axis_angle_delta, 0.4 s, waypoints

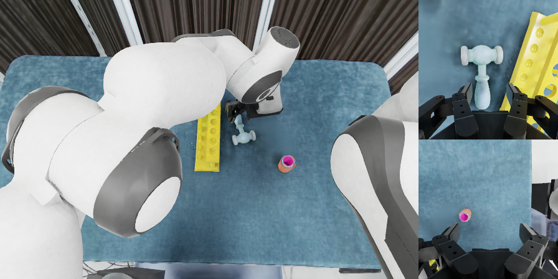R 330 -258 313, -2 0 -100, -100 2 2, 85. L 547 -50 79, -9 19 -98, -34 92 21, 50. Camera 137 -2 859, 38 5 -92, 10 -99 -1

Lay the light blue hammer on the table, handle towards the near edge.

left position: 0.7 -0.3 -4.0; rotation: -0.38 -0.54 0.75 1.9; gripper: 5.0
